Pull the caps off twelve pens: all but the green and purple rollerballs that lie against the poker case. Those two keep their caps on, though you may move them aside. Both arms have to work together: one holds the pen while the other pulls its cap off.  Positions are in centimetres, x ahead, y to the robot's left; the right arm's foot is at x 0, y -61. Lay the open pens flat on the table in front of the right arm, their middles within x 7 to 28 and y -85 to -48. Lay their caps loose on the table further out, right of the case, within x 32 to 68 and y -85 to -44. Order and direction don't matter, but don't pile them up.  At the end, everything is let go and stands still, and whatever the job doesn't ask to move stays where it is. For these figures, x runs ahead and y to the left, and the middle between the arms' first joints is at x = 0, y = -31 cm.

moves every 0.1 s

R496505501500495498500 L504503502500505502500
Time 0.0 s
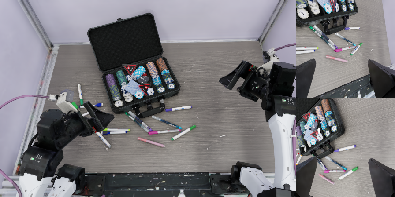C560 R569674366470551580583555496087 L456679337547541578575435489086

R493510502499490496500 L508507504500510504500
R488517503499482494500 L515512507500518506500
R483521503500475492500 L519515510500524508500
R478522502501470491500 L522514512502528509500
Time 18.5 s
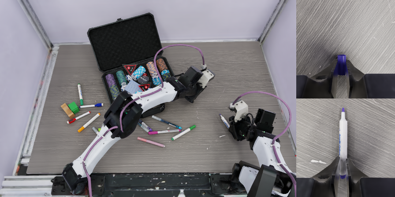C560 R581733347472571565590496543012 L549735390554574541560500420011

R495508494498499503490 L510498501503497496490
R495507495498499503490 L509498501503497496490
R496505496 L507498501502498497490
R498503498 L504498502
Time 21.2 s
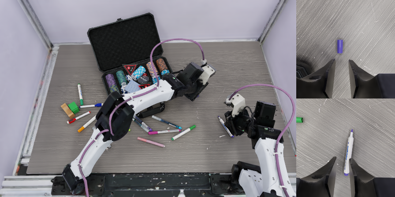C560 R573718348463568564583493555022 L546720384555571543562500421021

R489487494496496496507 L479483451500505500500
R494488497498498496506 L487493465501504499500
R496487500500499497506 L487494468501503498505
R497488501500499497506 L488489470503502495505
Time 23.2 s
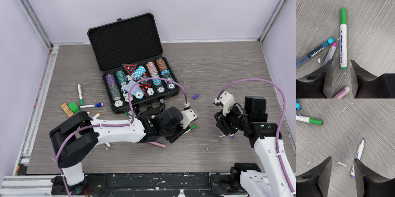C560 R565712346458570558574489566037 L525725341559572536551501414025

R500490503 L495493489
R501493501 L495494490
R501494501 L496493493
R501494501 L498493495500500497500
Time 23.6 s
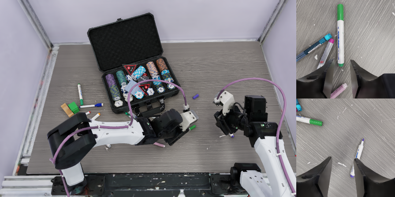C560 R564711346458570558574489567037 L524725338559573535550501414025

R501494502 L498492497500500497500
R501494502 L498492497500500497500
R501495502 L498492497
R501497501 L499493497
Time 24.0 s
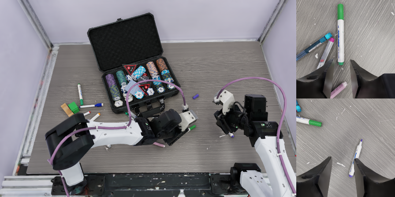C560 R565710347459570558574488567037 L524724338560572536550501414025

L500496498
hold
L500502498
L500502498
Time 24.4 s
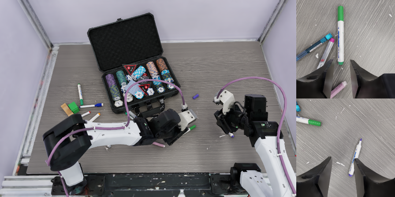C560 R565709347460570559574487566037 L524723338561571536551500414025

L500502499
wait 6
L498512500
L497520501
L497521501
L499522503
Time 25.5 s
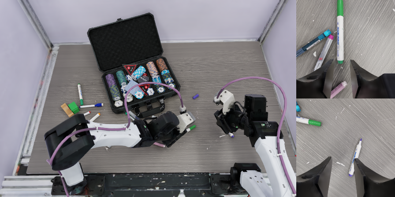C560 R565709347460570559574487566037 L522727337560571536551500414025

L501519504
L502518504
L502517503
L502515503
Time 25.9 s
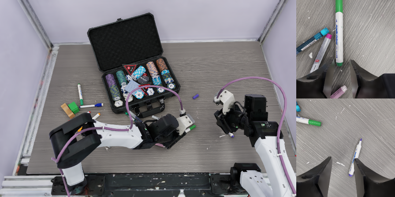C560 R565709347460570559574487566037 L522732337560571535551500414026

L502513503
L501511503
L500512503
L500513502
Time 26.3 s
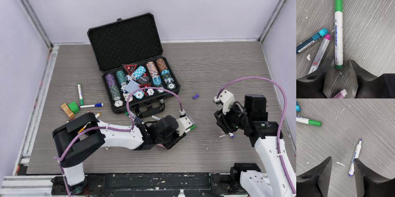C560 R565709347460570559574487566037 L523734337561571536551500414026

L500511502
L500508502
L500505503
L499506502
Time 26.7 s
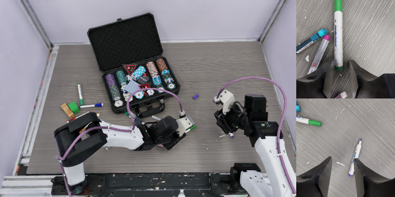C560 R565709347460570559574487566037 L523735337561570536551500414026

L499506502
L499506502
L498505502
L497505501
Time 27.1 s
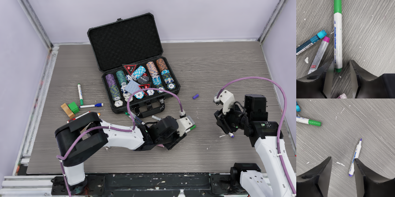C560 R565709347460570559574487566037 L524735338562570536550499414026

L496505501
L496505501
L496505501
L496505500
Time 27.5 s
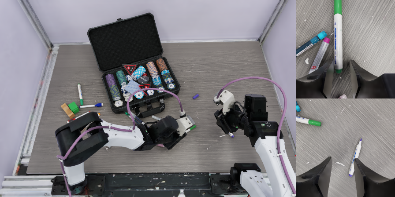C560 R565709347460570559574487566037 L524735338563569536550499414026

L495505500
L496505500
L496505500
L496505500500500503474
L496505499500500503474
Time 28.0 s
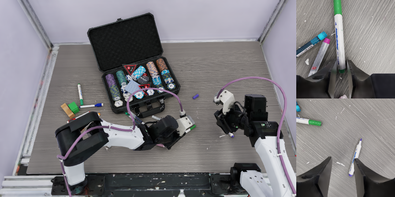C560 R565709347460570559574487566037 L524735338563569536550499413017

L495505499499500503484
L496505498499500503488
L496505498499500503488
L496505498499500503488
L496490498
L496475498
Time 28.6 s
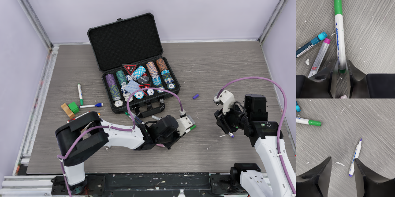C560 R565709347460570559574487566037 L524735338562570535550499413013

R495500500501497499507 L495461498
R490501501501495498507 L496447499
R487501501502493498505 L501433501502501496490
R492501502502496498500 L508436504503500492490
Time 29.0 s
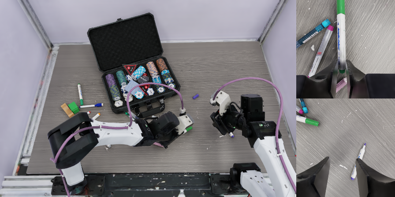C560 R561709346455570556569487571044 L519729337555577532550501413012

R491500504504495496500 L505434508503503490490
R486501505504493495500 L498436510502506490490
R480502505505490494500 L492432512501508489490
R488503505504494495500 L499438509502508488490
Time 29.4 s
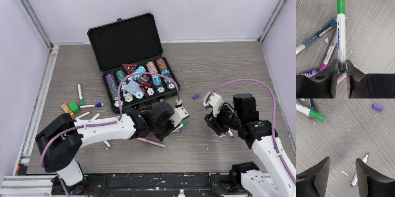C560 R554708346451569553560483578044 L514720340555578530549499413012

R489504507505494495505 L495446508501512487490
R486504507506492495505 L488457508500516487490
R480505506506489494500 L478463512498519488490
R478506506507487493500 L473466513498520487490
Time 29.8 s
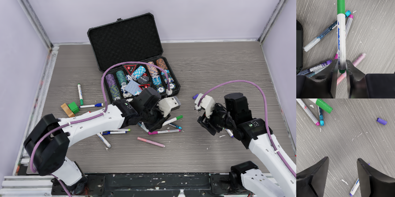C560 R548708347447567551553479582048 L507715344559578522543494410012

R478506507508487493500 L473471508498524487490
R479504509509488494500 L476474505498525487490
R478503509510487494500 L475476505499526488490
R478502510510487495500 L476477507499526488490
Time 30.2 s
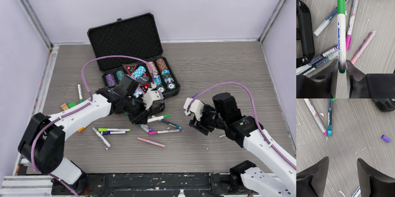C560 R540709347442567545538474589048 L493714349563577507529484406012

R478502510510487495500 L478478509499526488490
R473500511512485496500 L488492507499524489490
R467498511514482496500 L499503503500521490490
R464496512515481497500 L520501498502517490490
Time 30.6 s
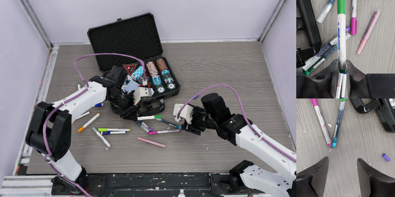C560 R531712347437567538522468592048 L483717353565575491513477404012

R464495513515481498500 L536492499504511490490
R467496515514484499500 L537481503506507489490
R470498514512486500500 L533475506508505488490
R475499511510489501500 L524474510507502489490
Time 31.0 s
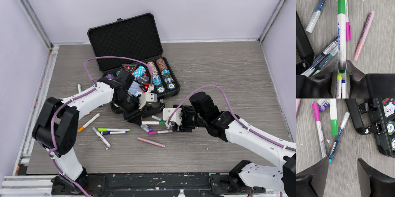C560 R520713349432565533504459591048 L488721350564575483503475403012

R480501510508492501500 L519476510506500490490
R483501510506495501500 L519476510506500490490
R485502510505497501500 L518476510506500490490
R488502509504498501500 L516478509505501491490
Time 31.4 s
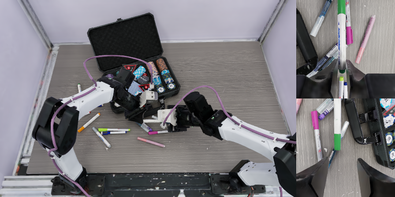C560 R515714351430564531499456590048 L490719352567573484503477403012

R491501508504499501500 L512481506504500493490
R492502508504500501500 L507486502503501495490
R492503508504500501500 L503492499
R492504508503500500500 L501497498
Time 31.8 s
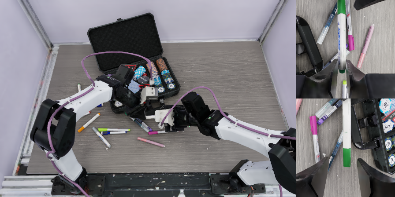C560 R512716351429563530498455589048 L492715353571569487501480402012

R495504507 L500502498
R497502506 L499504498
R499499506503502500500 L498503499
R500498506503502500500 L498503499
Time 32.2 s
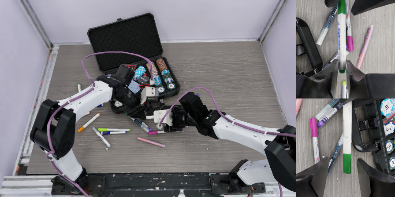C560 R511716352428563530498455589048 L492714353571569486501480402012

R501499506503502500500 L498503499
R502500506502502499500 L498503499
R502500505 L498503499
R502501503 L498503499
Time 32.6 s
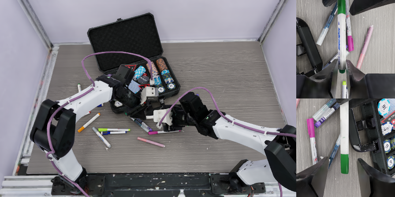C560 R511716353429563532499454589048 L492714353571569486501480402012

R501501502 L498503499
L498503499
L498503499
L498503499
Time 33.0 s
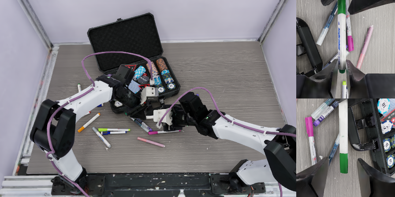C560 R511716353429563533499453588048 L492714353571569486501480402012

L498503499
L498503499
L498503499
L498503499
R502500500500500500489 L499503499
R503499501500500500489 L499503499
R504500501500500500478 L499503499
